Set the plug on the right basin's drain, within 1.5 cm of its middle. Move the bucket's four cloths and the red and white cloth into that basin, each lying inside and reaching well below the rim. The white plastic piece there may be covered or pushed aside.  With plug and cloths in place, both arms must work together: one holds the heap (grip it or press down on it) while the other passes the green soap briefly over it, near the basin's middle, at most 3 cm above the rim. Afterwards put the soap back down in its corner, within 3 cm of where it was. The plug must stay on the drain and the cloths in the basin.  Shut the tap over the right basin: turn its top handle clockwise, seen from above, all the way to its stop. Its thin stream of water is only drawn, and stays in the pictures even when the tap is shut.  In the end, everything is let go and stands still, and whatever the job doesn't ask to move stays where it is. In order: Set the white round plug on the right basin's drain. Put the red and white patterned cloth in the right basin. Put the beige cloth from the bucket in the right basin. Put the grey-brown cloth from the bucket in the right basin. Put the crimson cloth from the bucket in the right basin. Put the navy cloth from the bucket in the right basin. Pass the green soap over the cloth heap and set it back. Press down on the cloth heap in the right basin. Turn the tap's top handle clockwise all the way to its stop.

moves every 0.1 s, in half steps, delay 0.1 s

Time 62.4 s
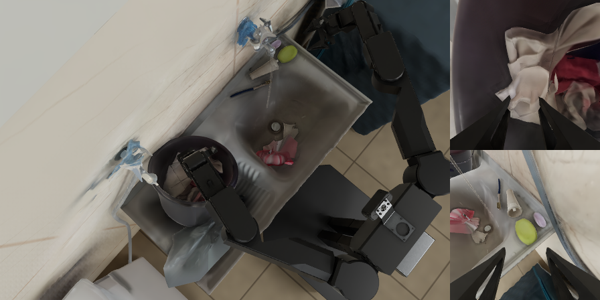C580 R577825418429569485479500598068e632769364 L461834293479597510552520417043e511757236

L493446517
L494418530
L489408535500502504466
L487444516500500504487
L485476500499496506490
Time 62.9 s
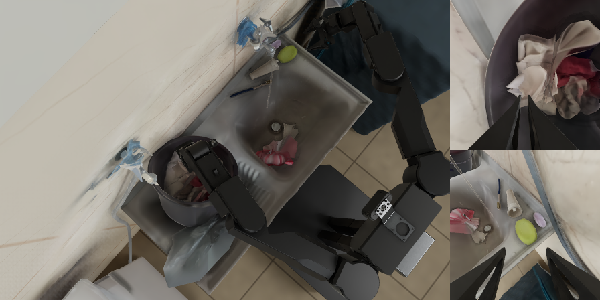C580 R577825418429569485479500598068e632769364 L461819299480597511550519415011e516751243

L491500490500496500490
L491502490500496500490
L491502490
L491502490
L491502490
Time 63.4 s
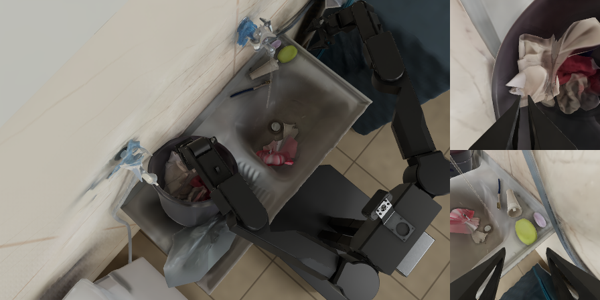C580 R577825418429569485479500598068e632769364 L461819299480597511550520416011e517750245

L491500490
L492500492
L492500492
L494500493
L496500494
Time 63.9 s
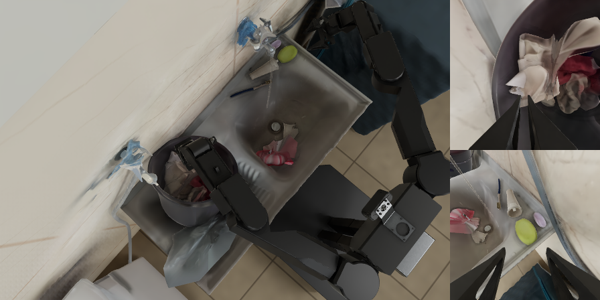C580 R577825418429569485479500598068e632769364 L461819299480597511551520416011e517750245

L496500494
L497502497
hold
hold
hold
L523460497511510505490
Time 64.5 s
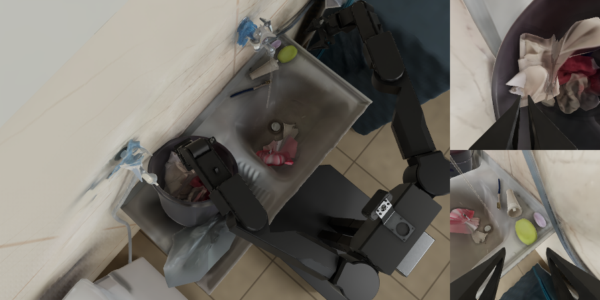C580 R577825418429569485479500598068e632769364 L461819299480597511551520416011e516748239

L548418495522522510490
L570384493531532505491
L585374515531536509491
L603386534529542508491
L609392530527542507491
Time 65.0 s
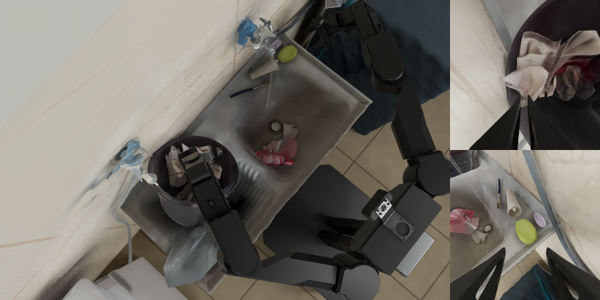C580 R577825418429569485479500598068e632769364 L467799293474591531538539416010e510741215

L602392522529536508491
L599390519531534509491
L598418530524530506491
L599446538516526503491
L595460541513524501491
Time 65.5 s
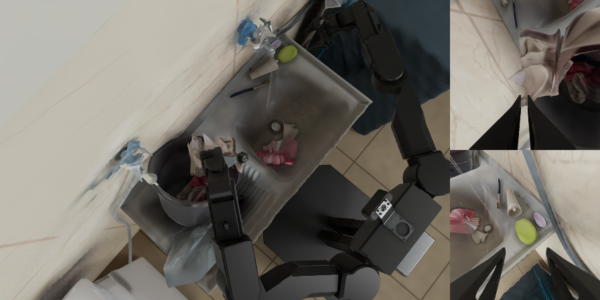C580 R577825418429569485479500598068e632769364 L486777297479580556517560422010e511736199

L572470529508518501491
L574478536508516501491
L584490547508514497491
L596498555506518496491
L581500548503518499491
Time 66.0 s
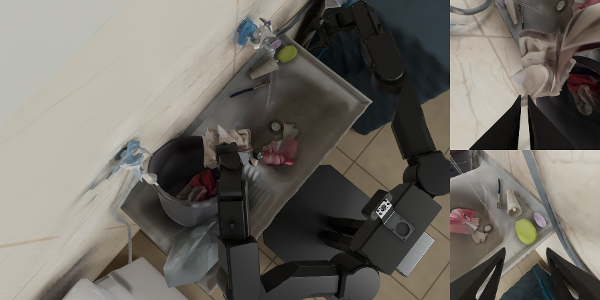C580 R577825418429569485479500598068e632769364 L496773302482576563514565425010e511735200

L586508548502516496491
L589516552503514493491
L599522558501518494491
L587518546500516496491
L583514545502514496491
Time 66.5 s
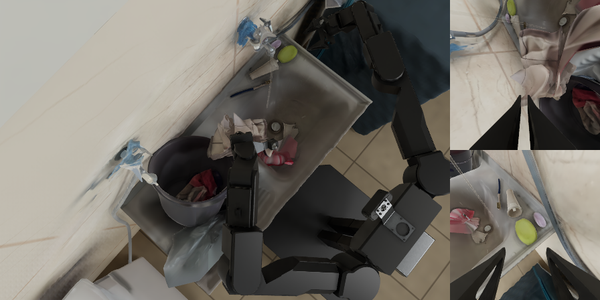C580 R577825418429569485479500598068e632769364 L510776313488574566513567427010e511736208

L586516548502514494491
L602524555501516494491e500518561
L592520544498516495491e499518552
L591516542501518492491
L587510546503514493491
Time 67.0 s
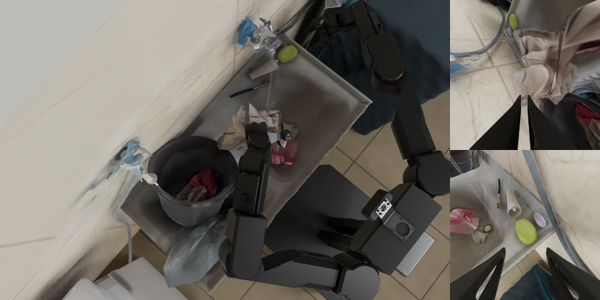C580 R577825418429569485479500598068e632769364 L520780321493574567514567427010e511739216

L601512553503516493491
L591514542501516494491
L586516537501514494491
L586512542503512493491
L605518550503516493491
